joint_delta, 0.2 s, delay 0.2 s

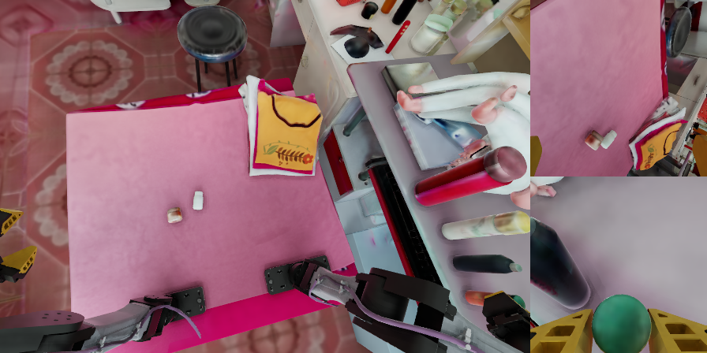R joints -131 96 103 -82 -55 -71, -114 -523 302, 52 -65 -56, -79 -61 -3, 30. L joints 66 100 88 -84 49 3, 235 408 204, 66 -37 -65, 61 -25 75, 93. Camera 87 -19 776, 29 -17 -94, -22 -97 11

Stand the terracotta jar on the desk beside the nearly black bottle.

R508484455553482524470
